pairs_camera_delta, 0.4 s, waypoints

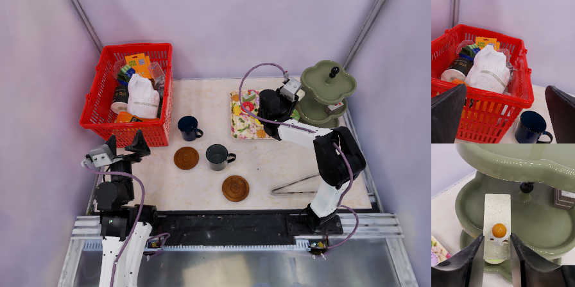R 310 -176 945, 74 -55 37, 67 63 -39, 25. L -275 -24 723, -17 -97 19, 96 -21 -21, 86. Camera 954, -4 -49 -87

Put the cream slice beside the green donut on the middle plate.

R: position x=+28 y=-24 z=+19 rotation rx=-0.6 ry=+0.5 rz=+0.1 grip=-3 | L: position x=+0 y=+0 z=+0
